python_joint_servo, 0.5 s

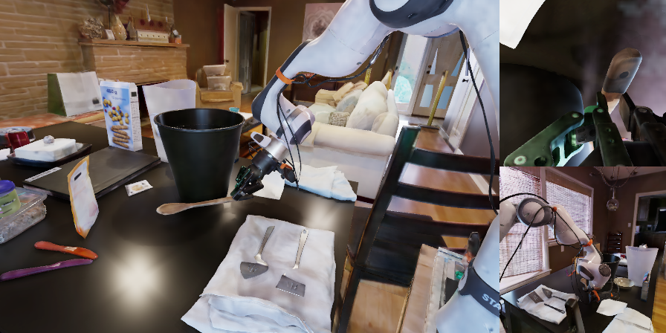R joints -24 36 6 -112 64 137 -133, 625 -82 44, 35 58 -74, -87 50 -2, 19. Camera 157 500 479, 53 -74 -41, -80 -60 4
arm.servo_j([-0.415, 0.631, 0.102, -1.955, 1.120, 2.395, -2.316])
arm.gripper.move(0.019)

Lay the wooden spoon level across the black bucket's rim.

arm.servo_j([-0.446, 0.257, 0.063, -2.188, 1.024, 2.244, -2.214])
arm.gripper.move(0.000)
